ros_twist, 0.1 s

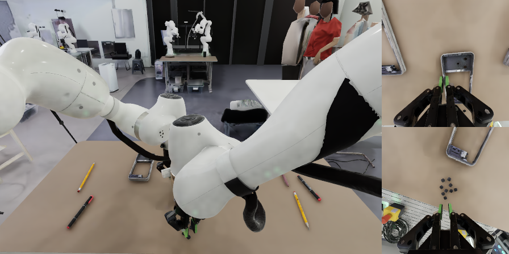R 301 -1 50, 0 -1 -100, 45 -89 1, 16. L 528 59 24, 2 0 -100, 5 -100 0, 5. Camera -104 -9 585, 89 1 -46, 1 -100 0

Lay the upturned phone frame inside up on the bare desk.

right_twist: {linear: {x: -0.002, y: -0.005, z: 0.000}, angular: {x: 0.00, y: 0.00, z: 0.00}}
right_gripper: {position: 0.016}
left_twist: {linear: {x: -0.002, y: 0.000, z: -0.019}, angular: {x: 0.01, y: 0.02, z: 0.00}}
left_gripper: {position: 0.000}
